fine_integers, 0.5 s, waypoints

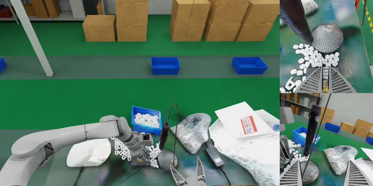R 357 -255 176, 92 1 -39, 13 -95 28, 119. L 449 -92 46, -1 -42 -91, -100 2 0, 14. Camera 33 -32 984, 70 -2 -72, -2 -100 1
35694,-25471,17559,24524,4031,16369,11884,44935,-9176,4602,19593,-19994,4370,1369

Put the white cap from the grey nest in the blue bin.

35695,-25471,17559,24524,4031,16369,11883,45029,-9084,4942,19639,-19927,4289,775
